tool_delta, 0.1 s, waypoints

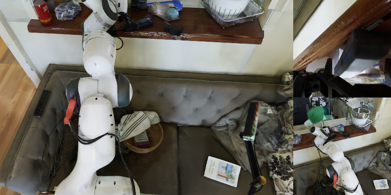R -59 756 1009, 57 72 39, -56 0 83, 87. Camera 775, 0 83 56, 100 0 0

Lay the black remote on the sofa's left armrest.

R497498504501498500501
